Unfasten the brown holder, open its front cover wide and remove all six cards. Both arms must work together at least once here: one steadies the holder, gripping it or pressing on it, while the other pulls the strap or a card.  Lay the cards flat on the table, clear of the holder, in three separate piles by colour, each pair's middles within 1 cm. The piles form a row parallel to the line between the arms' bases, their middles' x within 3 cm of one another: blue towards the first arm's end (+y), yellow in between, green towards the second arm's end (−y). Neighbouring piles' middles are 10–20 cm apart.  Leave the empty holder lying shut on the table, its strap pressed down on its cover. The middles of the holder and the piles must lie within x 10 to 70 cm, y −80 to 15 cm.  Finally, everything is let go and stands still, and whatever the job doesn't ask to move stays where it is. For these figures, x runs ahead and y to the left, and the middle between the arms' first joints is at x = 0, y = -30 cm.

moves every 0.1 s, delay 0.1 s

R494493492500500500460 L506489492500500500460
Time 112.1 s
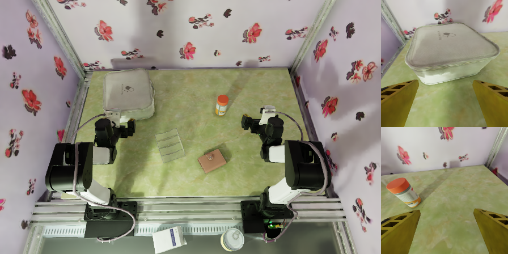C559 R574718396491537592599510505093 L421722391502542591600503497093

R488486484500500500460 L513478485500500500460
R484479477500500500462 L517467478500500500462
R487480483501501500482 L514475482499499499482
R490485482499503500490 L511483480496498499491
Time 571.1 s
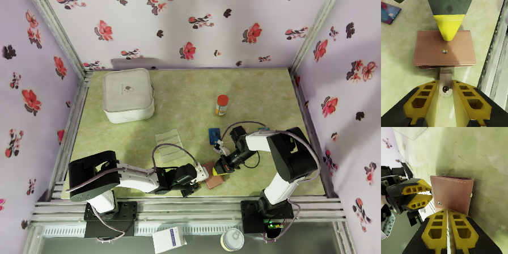C559 R525736332431564466559577526000 L508739325556579526543499410029

R505507501502499495500 L499503499500501502512
R505507501502499495500 L499504499
R505507502502499495500 L500502499493501501500
R505507502502499495500 L502500499486502499500
R505507501502499496500 L504499497480503497500
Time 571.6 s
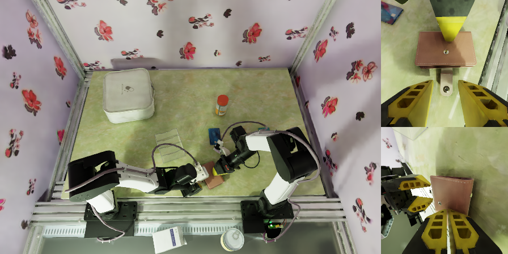C559 R525736332431564466559577526000 L508739325556579526544498410041

R504507501502499496500 L507496497476503495500
R504507501502499496500 L509495493474505494500
R505507501502499495500 L508496490472506494500
R505507502502499495500 L507499489473507495500
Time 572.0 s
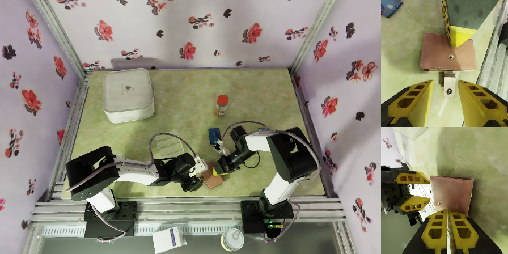C559 R525736332431564466559577526000 L509736328561578511545477414041

R505507502502499495500 L505503488475507496500
R505507502502499495500 L503506486479507498500
R505507501502499495500 L502507486482507498500
R505507501502499495500 L502506488487506499500
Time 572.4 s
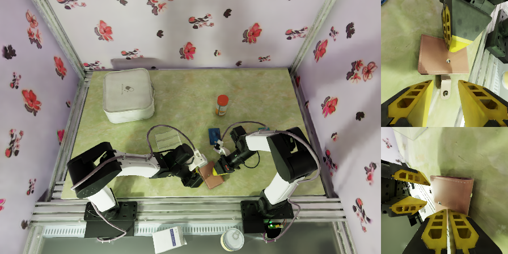C559 R525736332431564466559577526000 L510736327565576497542461418041

R504507501502499496500 L502506491490505500500
R504507501502499496500 L502505493492505500500
R505507502502499496500 L501506494493504501500
R505507502502499495500 L501507495494504501500
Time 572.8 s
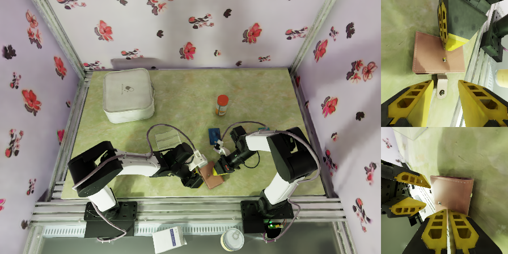C559 R525736332431564466559577526000 L511735326566575492540456419041

R505507501502499495500 L499506495495503501500
R505507502502499495500 L499503496497503501500
R505507501502499495500 L500500497
R505507501502499495500
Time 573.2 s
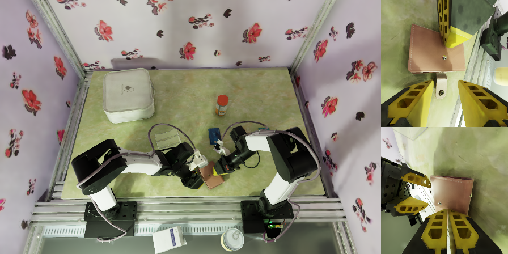C559 R525736332431564466559577526000 L511737325565575487539453421041

R505507501502499495500
R505507502502499496500
R505507502502499496500
R504507501502499496500
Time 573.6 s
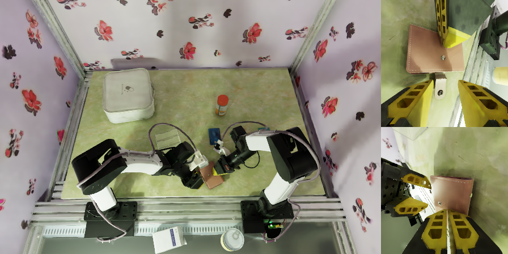C559 R525736332431564466559577526000 L511737325565575487538453421041

R505507501502499495500 L501503501
R505507501502499495500 L501504501
R505507501502499495500 L502505501
R505507502502499495500 L504503501
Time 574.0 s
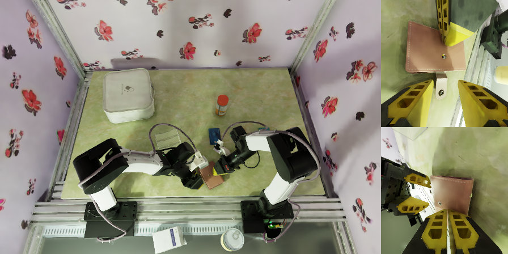C559 R525736332431564466559577526000 L510738324564576486539453421041

R505507501502499495500 L505500501
R505507502502499496500 L505501500
R505507501502499496500 L505501499
R504507501502499496500 L505500498
R505507501502499495500 L505500498
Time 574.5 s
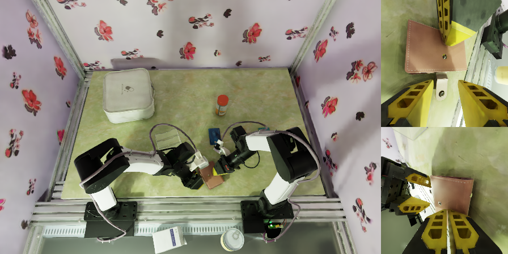C559 R525736332431564466559577526000 L511738324564576486538453421041

R505507501502499495500 L505500498
R505507502502499495500 L505500498
R505507502502499495500 L505500499
R505507502502499495500 L504500500
R504507501502499496500 L503500501
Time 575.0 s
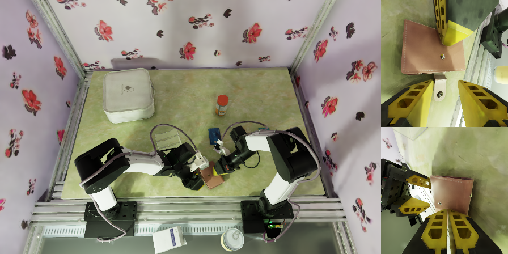C559 R525736332431564466559577526000 L511738323564575486538453420041

R504507501502499496500 L502500502
R504507501502499495500
R505507501502499495500
R505507502502499495500
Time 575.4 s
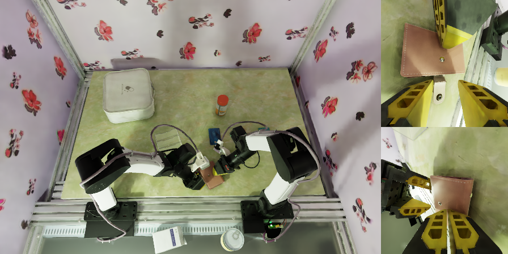C559 R525736332431564466559577526000 L512738324565575487538453420041

R505507502502500495500 L498502499
R505507502502499495500 L498502499
R505507502502499496500 L497502498
R505507502502499496500 L497502498
R504507501502499496500 L497502498
R505507501502499495500 L498502499
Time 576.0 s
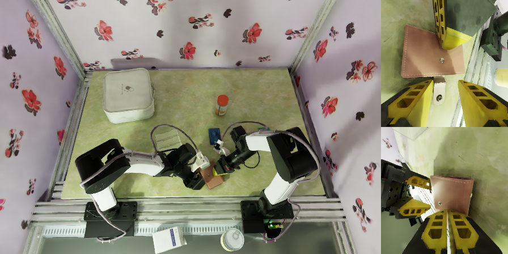C559 R525736332431564466559577526000 L512738324565575488538453420041

R505507501502499495500
R505507502502499495500
R505507501502499495500
R505507501502499495500 L499501499
R505507501502499495500 L500502498
R505507502502499496500 L500502497
R505507502502499496500 L500502497
R504507501502499496500 L501501497
R505507501502499495500 L501501496
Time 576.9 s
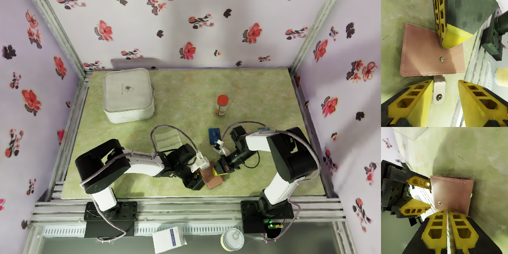C559 R525736332431564466559577526000 L512738324565575488539453420041

R505507501502499495500 L500499495
R505507502502499495500 L499497495
R505507502502499495500 L499494494
R505507501502499495500 L498491493500500499500
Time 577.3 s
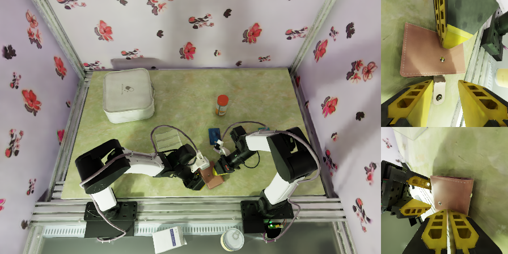C559 R525736332431564466559577526000 L512738324565575488539454420041

R505507501502499495500 L498489493
R505507501502499496500 L498487492499500498500
R504506502502499496500 L500487494
R504506501502499496500 L500489494
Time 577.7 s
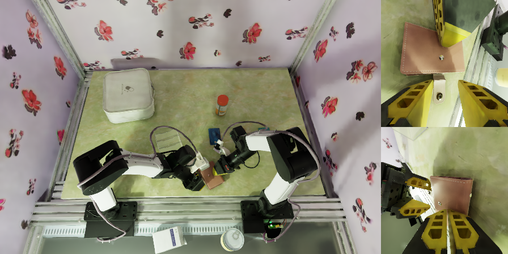C559 R525736332431564466559577526000 L512738323565575490540455420041

R504506501502499496500 L500490495
R504506501502499496500 L500490495
R504506501502499496500 L500490495
R504506501502499496500 L500490495
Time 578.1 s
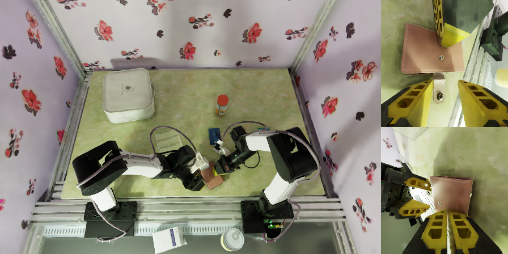C559 R525736332431564466559577526000 L512737323565575490540455421041

R505506502502499496500 L501491495
R505506502502499496500 L502493495
R505506501502499496500 L502496496
R504506501501499496500 L502498496
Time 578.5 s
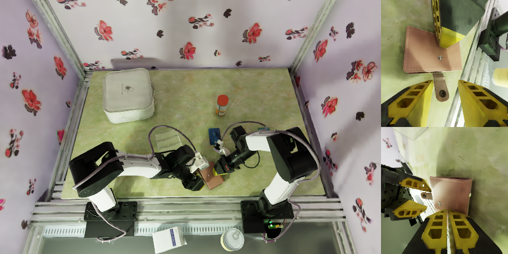C559 R525736332431564466558577526000 L511736323565575490540455421041

R504506501501499496500 L502498496
R504506501501499496500 L502498496
R504506501502499496500 L502498497
R504506501501499496500 L502498497
R504506501501499496500 L502498497
R504506501502499496500 L501498498
R504506501502499496500
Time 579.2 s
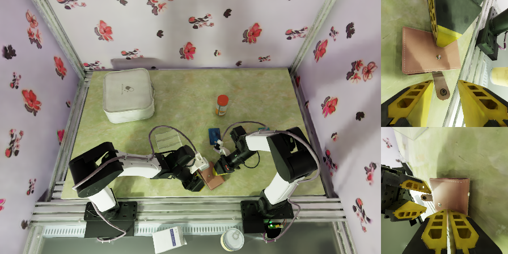C559 R525736332431564466558577526000 L512735321566574488539453421042

R504506501502499496500 L500500503
R505506502502500496500 L500500503
R505506502501500496500 L500500503
R504506501502499496500 L500500503
R504506501502499496500 L500500503
R504506501502499496500 L500500503
R504506502502499496500 L500499503
R504506502501499496500 L500500503
R505506501502499496500 L500497501501496499500
R504506501502499496500 L500494499502493498500
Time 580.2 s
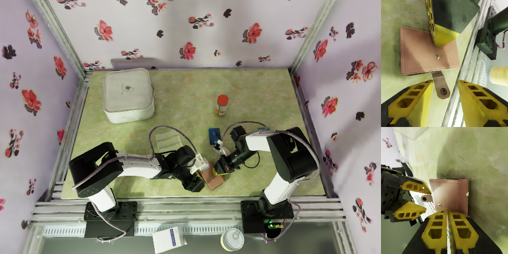C559 R525736332431564466558577526000 L512735321566574488539453421042

R504506501501499496500 L501492500502489497500
R504506501502499495500 L502492500503487497500
R504506502502500496500 L505495503504487498500
R504506502501500496500 L507495506504487497500
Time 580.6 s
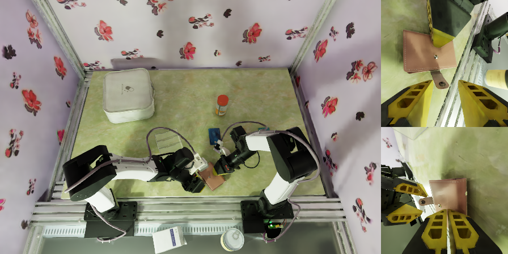C559 R525736332431564466558577526000 L512732320568573493544452424042

R505506502501500496500 L510495508505487496500
R504506502501500496500 L512495509506487494500
R504506501502499496500 L514495510507489493500
R504506501502499496500 L516495511507491492500
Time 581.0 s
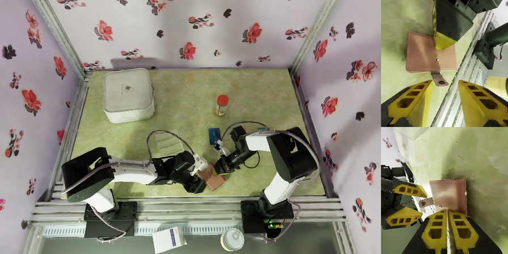C559 R525736332431564466558577526000 L513732321569573500550453428042

R504506501501499496500 L517496511507492491500
R504506502501500496500 L517499510507493492500
R504506502502500496500 L514502509506494494500
R504506501502499496500 L513504508506495495500
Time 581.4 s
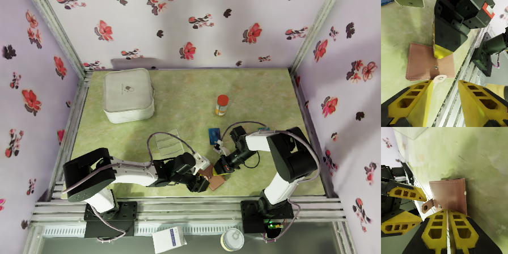C559 R525736332431564466558577526000 L517730323573568507552452429042

R504506501501499496500 L514503507506495494500
R504506502501500496500 L515503507506495494500
R504506502501500496500 L513502506506496494500
R504506501502499496500 L511500505505497494500
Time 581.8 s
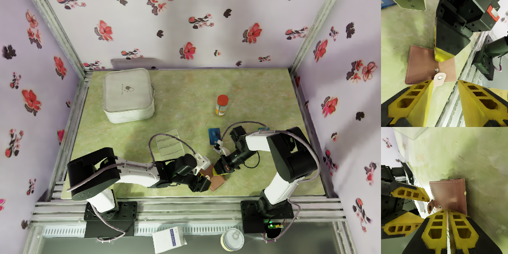C559 R525736332431564466558577526000 L518731323573567509552453429042

R504506501502499496500 L509500505505497495500
R504506502501500496500 L505503506504497497500
R504506502501500496500 L502506507504496499500
R504506502502500496500 L501508507503496500500
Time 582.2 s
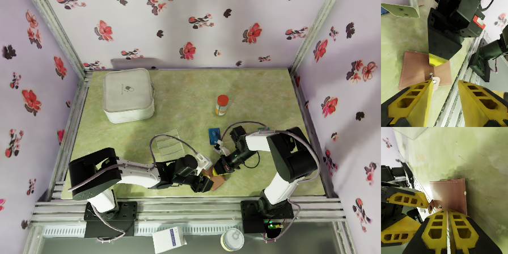C559 R525736332431564466558577526000 L520729323576564509549451428042

R504506501502499496500 L500507506503496500500
R504506501501499496500 L499506505503497501500
R504506501501500496500 L499504505502497501500
R504506502502500496500 L498503504
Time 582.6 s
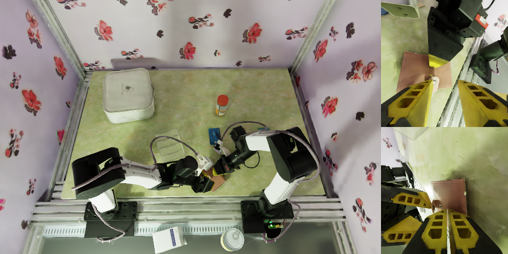C559 R525736332431564466558577526000 L521730323577563511550452428042

R504506501502499496500 L498502504
R504506501501499496500 L497502503
R504506502501500496500 L498502501
R504506502502500496500 L498502500
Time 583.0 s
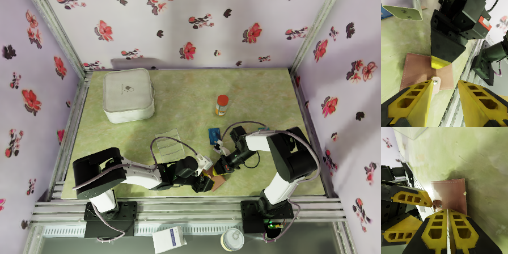C559 R525736332431564466558577526000 L521731324577563514551453428042

R504506501502499496500 L498502499
R504506501502499496500 L498502499
R504506501501500496500 L498502499
R504506502502500496500 L498501499
R504506502502500496500 L499501499
R504506502501500496500 L499501498
R505506501501500495500 L499501498
R504506501501499495500 L499501498
R504506501502499496500
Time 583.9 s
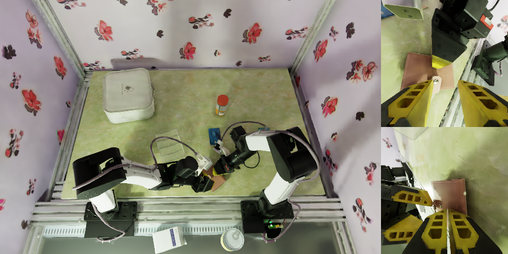C559 R525736332431564466558577526000 L521731324576563514552453428042

R504506502502500496500
R505506502502500496500
R505506502502500496500
R504506501501500495500
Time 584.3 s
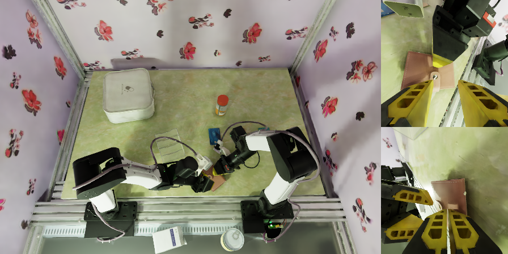C559 R525736332431564466558577526000 L521731324576564513552454428042

R504506501501499496500 L504499500503500501500
R504506501502499496500 L508499499505500503500
R505506502502500496500 L511499499507501504500
R504506502502500496500 L514498500508501504500
R504506502502500496500 L514497503509500503500
R504506501501499496500 L512498505509500502500
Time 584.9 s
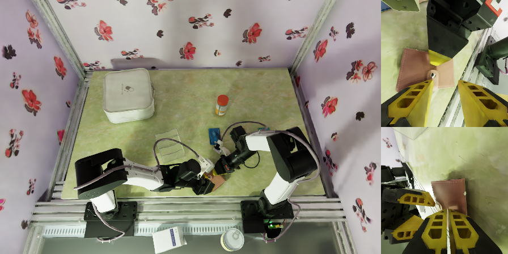C559 R525736332431564466558577526000 L522733323573567515554458427042

R504506501501500495500 L509499504508501502500
R504506501501500495500 L508498505506501501500
R504506502502500496500 L508499505505501500500
R505506502502500496500 L508500505505501500500
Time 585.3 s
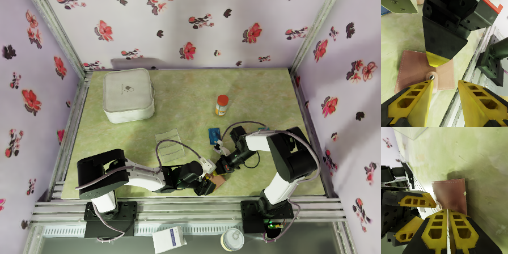C559 R525736332431564466558577526000 L522733323572568517555461426042

R505506502502500496500 L506503504504501501500
R504506501501500495500 L505505503504501502500
R504506501501499495500 L502508503504501503500
R504506502502500496500 L501510503503501504500
R505506502502500496500 L500512502503501505500
R505506502502500496500 L498514502503501505500
R504506501501500495500 L496517501503501506500
R504506501501499495500 L495519501502501507500
R504506502502500496500 L494520501502500507500
R505506502502500496500 L494520501502500507500
R505506502502500496500 L494520501502500507500
R504506501501499495500 L494520501502501507500
R504506501501499495500 L494520501502501507500
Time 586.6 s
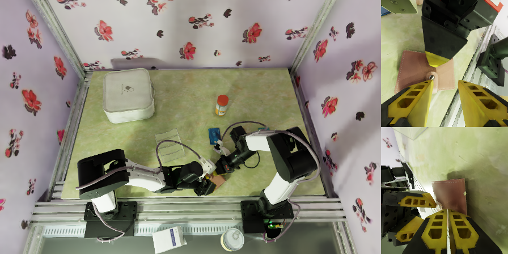C559 R525736332431564466558577526000 L522733323572568518555462425042

R504506502502500496500 L494520501501501507500
R505506502502500496500 L494520501501501507500
R505506502502500496500 L494520501501501507500
R504506501501499495500 L494520500501501507500
R504506501501499495500 L495514499502501506500
R504506502502500496500 L496508499503501504500
R505506502502500496500 L497502499504500502500
R505506502502500496500 L498497499505501501500
R504506501501499495500 L500494500505501502500
R504506501502499496500 L502491502506501502500
R504506502502500496500 L505491503506501502500
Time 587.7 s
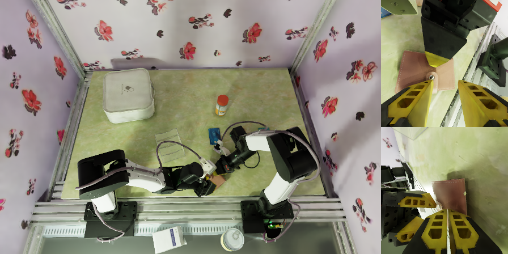C559 R525736332431564466558577526000 L522733322571568519555464425042

R505506502502500496500 L507490504506501503500
R505506502502500496500 L509492505506501502500
R504506501501499495500 L509493505505501501500
R504506501501499495500 L509493504505502499500
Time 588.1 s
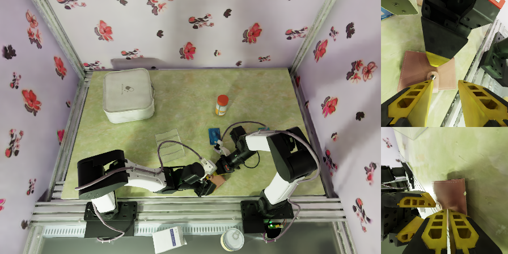C559 R525736332431564466558577526000 L522734323569570521557467425042

R504506502502500496500 L510492503505502499500
R505506502502500496500 L510492503504502499500
R505506502502500496500 L510492503504501499500
R504506501501499495500 L510492503504501498500
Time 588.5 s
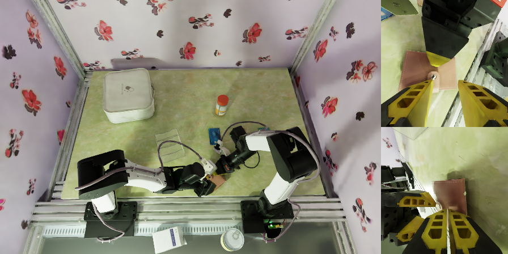C559 R525736332431564466558577526000 L522733323568570521557467424042

R504506501501499496500 L509493502504501498500
R504506502502500496500 L505497501
R505506502502500496500 L503498501
R504506502502500496500 L503497501
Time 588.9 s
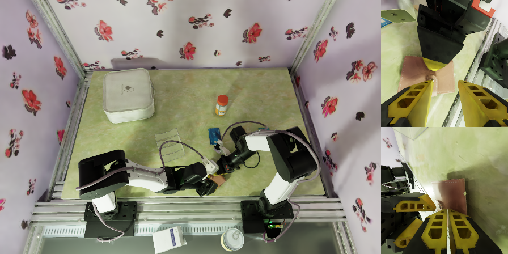C559 R525736332431564466558577526000 L524733323569569522556469423042

R504506501501499495500 L503497501
R504506501501499496500 L503497501
R504506502502500496500 L502497501
R505506502502500496500 L502498500
R504506502502500496500 L502498500
R504506501501499496500 L501498500
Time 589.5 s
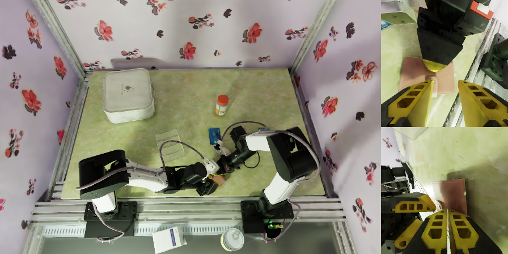C559 R525736332431564466558577526000 L524732324569568523555470423042

R504506501501500495500
R504506501502499496500
R504506502502500496500
R505506502502500496500 L500502500
R505506502501500496500 L501505499
R504506501501499495500 L501506499
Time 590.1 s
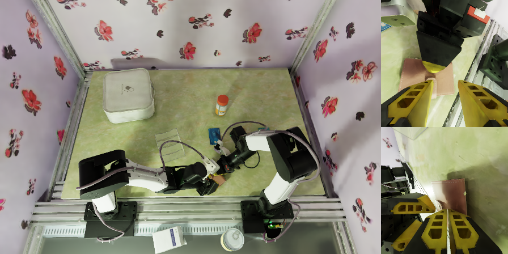C559 R525736332431564466558577526000 L525732324570568523555469422042

R504506501502499496500 L500507499
R504506502502500496500 L499506500
R505506502502500496500 L499506500
R504506502501500496500 L498507500
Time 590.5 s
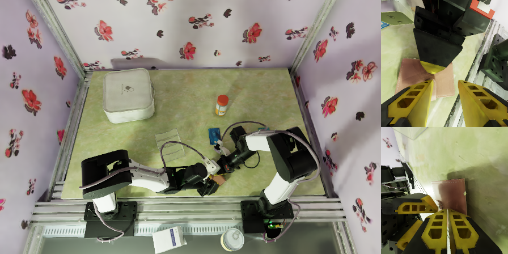C559 R525736332431564466558577526000 L525733324570567523555469422042

R504506501501499495500 L497508500
R504506501502499496500 L496509499
R504506502502500496500 L496510499
R505506502502500496500 L494512498
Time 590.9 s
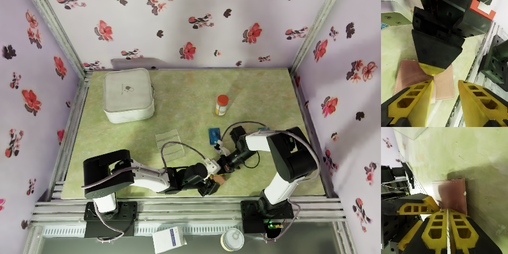C559 R525736332431564466558577526000 L526733324571566523554469422042

R504506502502500496500 L492514498499500503500
R504506501501499495500 L489516497499500503500
R504506501501499495500 L487518496499500503500
R505506502502500496500 L484520495499500504500
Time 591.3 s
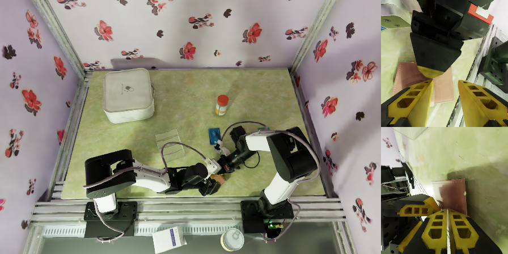C559 R525736332431564466558577526000 L527733324573564524554468422042

R505506502502500496500 L483522494499499504500
R505506502502500496500 L483522494499499505500
R504506501502499496500 L484522495498500506500
R504506501501499496500 L483522495497500507500
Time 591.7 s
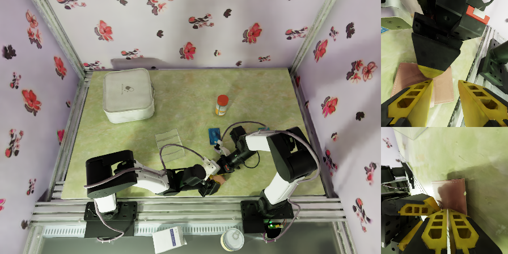C559 R525736332431564466558577526000 L527733324574562525553468422042

R504506501502499496500 L483522495497500508500
R504506502502500496500 L483522494497500508500
R504506502502500496500 L483522494497500508500
R504506502502500496500 L484521495497500508500
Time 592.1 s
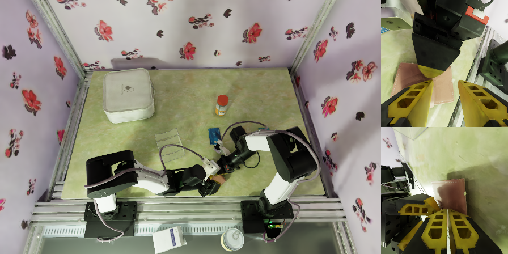C559 R525736332431564466558577526000 L527733324575561526553468422042

R504506501501499495500 L484521495497500508500
R504506501501499495500 L485521495497500509500
R505506502501500496500 L486519495497500508500
R505506502502500496500 L486520495497500509500
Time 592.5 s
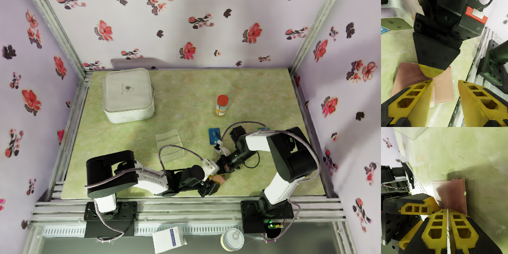C559 R525736332431564466558577526000 L527733324576560526553467421042

R505506502502500496500 L486519495497500509500
R504506501501499496500 L485522495497500509500
R504506501501499496500 L483525495496501509500
R504506502502499496500 L483525494496501509500
R504506502502499496500 L482527494496501510500
R504506501502500496500 L480530494496500512500
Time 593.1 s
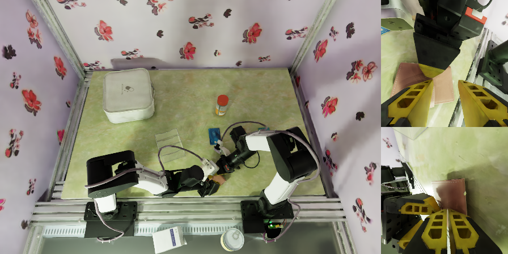C559 R525736332431564466558577526000 L527733324577559526552467421042

R504506501502499496500 L480530494496500512500
R504506501501500496500 L479533494495500513500
R505506501501500495500 L478535493495501513500
R504506502502500496500 L478535493495501514500
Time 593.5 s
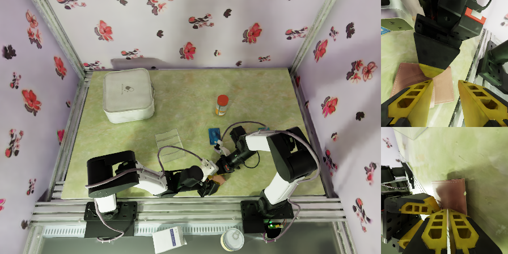C559 R525736332431564466558577526000 L527733324577558526552466421042

R504506501502499496500 L478535494495501514500
R504506502502500496500 L478535494495501514500
R504506501501500496500 L478535493495501514500
R504506502501500495500 L478535493494501515500
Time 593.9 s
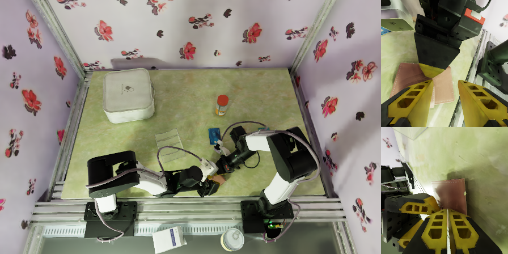C559 R525736332431564466558577526000 L527733324578557526551466421041

R504506501501500495500 L478535493494501515500
R504506502502500496500 L478535493494501515500
R505506502502500496500 L478535493494501515500
R505506502502500496500 L482527494495500514500
R504506501501500495500 L486520495496500513500
R504506501501499496500 L489513497496499512500
R504506502502500496500 L493506498497499511500
R505506502502500496500 L493501498497499511500
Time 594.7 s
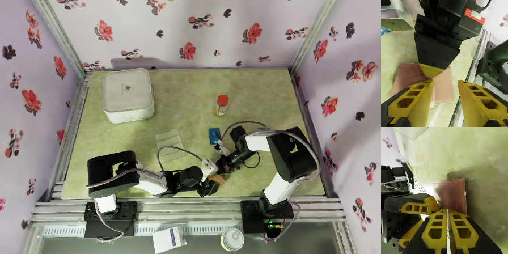C559 R525736332431564466558577526000 L527733324577558526552466421041

R504506502502500496500 L494495498497500509500
R503503501501500498500 L491491496499501510500
R502500500501500500500 L490487495502502511500
R502498499 L487483493506505512500
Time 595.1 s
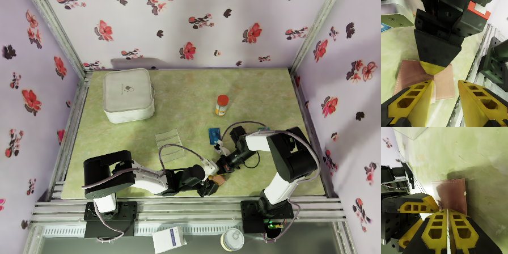C559 R525736332431564466558577526000 L525733323572564525554469422041

R501495500 L485479493509508513500
R502490500 L482475496511509513500
R503486500 L484469500513509512500
R503486500 L494467503511507506500
